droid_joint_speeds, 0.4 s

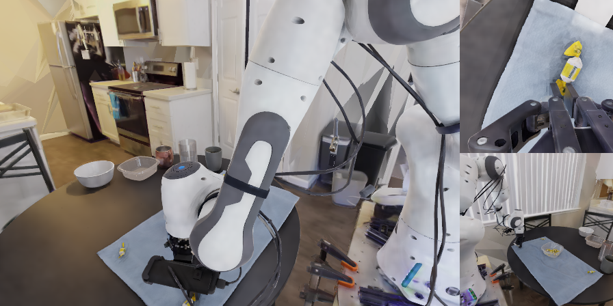R joints 47 34 -8 -129 13 161 96, 419 312 25, 0 -1 -100, 92 39 0, 11. Camera 128 581 568, 52 -75 -40, -82 -57 0

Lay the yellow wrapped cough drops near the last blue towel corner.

[-0.02, 0.00, 0.02, 0.00, -0.04, 0.01, 0.04, 0.58]
